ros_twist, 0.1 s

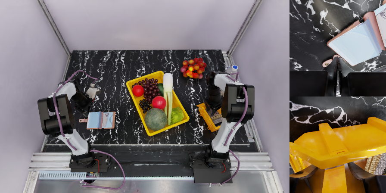R 272 -360 28, -22 -35 -91, -88 -34 34, 32. L 253 358 36, 2 -19 -98, -53 -83 15, 0. Camera -172 14 963, 50 1 -86, 0 -100 -1

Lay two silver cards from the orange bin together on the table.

right_twist: {linear: {x: -0.019, y: -0.007, z: -0.002}, angular: {x: 0.00, y: 0.00, z: 0.00}}
right_gripper: {position: 0.025}
left_twist: {linear: {x: 0.000, y: 0.000, z: 0.000}, angular: {x: 0.00, y: 0.00, z: 0.00}}
left_gripper: {position: 0.000}
